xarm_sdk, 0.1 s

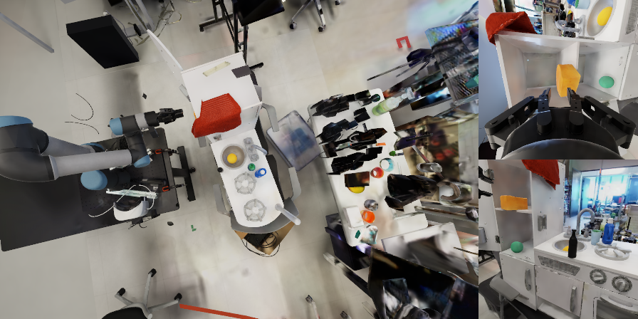R 558 226 330, 95 14 -27, -27 -4 -96, 37. Camera 787 -155 1200, 2 11 -99, 98 -20 0
arm.set_servo_cartesian([558.3, 226.2, 330.5, -105.6, 0.1, -81.7])
arm.set_gripper_position(368)

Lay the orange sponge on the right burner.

arm.set_servo_cartesian([574.6, 218.1, 280.8, -91.8, 0.0, -81.8])
arm.set_gripper_position(775)
